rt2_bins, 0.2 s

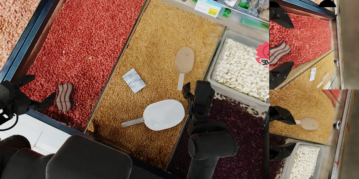R 487 -226 106, 72 8 -69, 19 -98 9, 66. L 272 345 130, 79 -22 -57, -28 -96 -2, 108. Camera 134 -78 1083, 24 9 -97, 36 -93 0

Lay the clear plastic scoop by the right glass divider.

0 130 145 121 120 150 122 123 128 128 128 128 128 128 0
